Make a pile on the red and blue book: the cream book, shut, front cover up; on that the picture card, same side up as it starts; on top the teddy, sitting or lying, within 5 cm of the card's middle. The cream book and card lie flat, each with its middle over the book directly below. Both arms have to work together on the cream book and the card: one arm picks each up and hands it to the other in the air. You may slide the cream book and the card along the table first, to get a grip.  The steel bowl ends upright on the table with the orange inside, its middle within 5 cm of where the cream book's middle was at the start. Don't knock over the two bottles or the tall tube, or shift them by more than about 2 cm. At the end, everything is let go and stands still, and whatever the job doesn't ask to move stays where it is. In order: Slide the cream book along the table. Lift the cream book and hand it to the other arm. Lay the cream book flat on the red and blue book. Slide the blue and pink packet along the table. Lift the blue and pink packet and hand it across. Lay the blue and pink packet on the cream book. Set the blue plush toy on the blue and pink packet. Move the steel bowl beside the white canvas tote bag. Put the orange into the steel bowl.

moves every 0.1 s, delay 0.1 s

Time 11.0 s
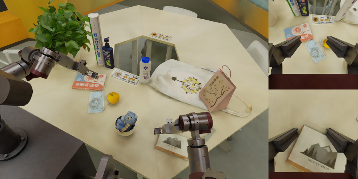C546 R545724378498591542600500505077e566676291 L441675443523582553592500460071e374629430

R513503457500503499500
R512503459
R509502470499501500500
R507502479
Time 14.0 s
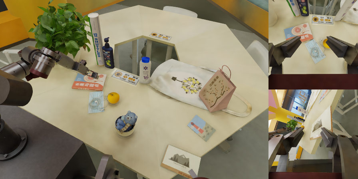C546 R565709320467524591541591491049e545664211 L441675443523582553592500460071e374629430

R511521481509514529500
R505528497508510522495
R500533511506506515500
R496518526504503508492
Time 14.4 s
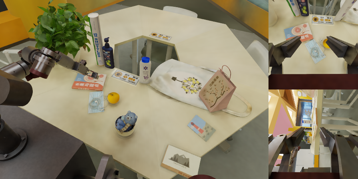C546 R569720314479504598504600497044e543672220 L441675443523582553592500460071e374629430

R494502536502500501493
R494499529501500500493
R495499521
R497500511500500500465
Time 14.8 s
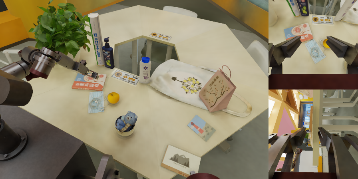C546 R567722326480500598500600500035e542677228 L441675443523582553592500460071e374629430

R499500503500500500466
R500500500500500500479
R500501500499500499494
R500501500500500500494
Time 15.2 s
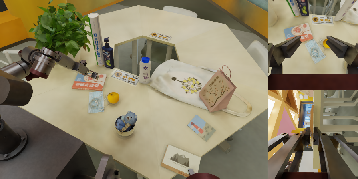C546 R566721328480500598500600500007e541677229 L441675443523582553592500460071e374629430

R500501500500500500494
R500492500 L502499499499501498500
R500486500 L503499498498502496500
R498474505500497500494 L506498496496503492500
